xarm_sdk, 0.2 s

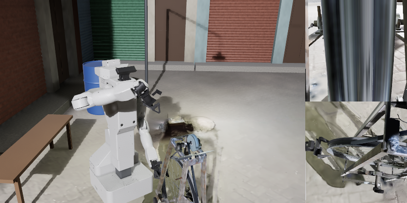R 636 -48 1163, 4 56 -83, 100 -7 0, 89. L 486 139 458, 98 -20 6, -20 -98 -1, 83. Base. Head 0 41. Camera 2045 -983 1840, -79 51 -34, 54 84 0
right.set_servo_cartesian([636.2, -47.7, 1162.7, -179.9, -33.9, 85.9])
right.set_gripper_position(845)
left.set_servo_cartesian([486.5, 139.5, 458.3, -5.7, -86.7, 174.2])
left.set_gripper_position(784)
base.move(0.0, 0.0, 0.0)
head.move(0.0, 41.0)

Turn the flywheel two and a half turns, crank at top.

right.set_gripper_position(850)
left.set_servo_cartesian([487.6, 136.6, 429.0, -4.8, -83.7, 172.7])
left.set_gripper_position(765)
